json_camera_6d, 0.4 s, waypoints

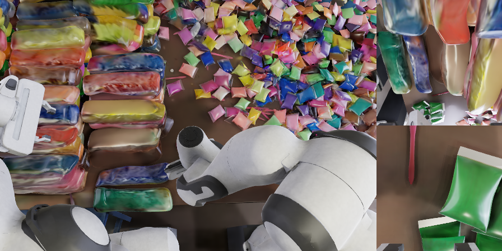R 24 157 999, 6 45 89, 92 -38 13, 37. L -393 -4 771, 56 29 77, -1 -93 36, 69. Camera 1066, -2 -37 -93
{"right": {"position": [0.024, 0.157, 0.999], "rotation": [-0.393, -0.810, 0.436, 0.918, -0.376, 0.129], "gripper": 0.037}, "left": {"position": [-0.393, -0.004, 0.771], "rotation": [-0.827, 0.208, 0.522, -0.007, -0.933, 0.360], "gripper": 0.069}}

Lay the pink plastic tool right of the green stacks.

{"right": {"position": [-0.028, 0.097, 1.038], "rotation": [-0.351, -0.868, 0.351, 0.936, -0.331, 0.118], "gripper": 0.028}, "left": {"position": [-0.393, -0.003, 0.771], "rotation": [-0.827, 0.208, 0.522, -0.007, -0.933, 0.361], "gripper": 0.069}}
